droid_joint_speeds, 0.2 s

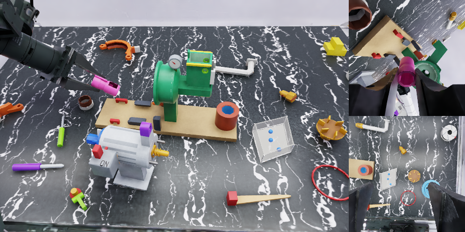R joints 6 70 93 -66 2 5, 289 -276 336, 74 3 -67, 3 -100 0, 91. L joints 6 101 64 -37 39 -56, 344 209 95, 28 -61 -74, 72 -37 58, 27. Camera -104 -8 483, 67 5 -74, 6 -100 -2

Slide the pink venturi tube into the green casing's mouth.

[0.00, 0.00, 0.00, 0.00, 0.00, 0.00, 0.00, -0.17, 0.01, -0.32, 0.61, 0.36, -0.43, 1.00]
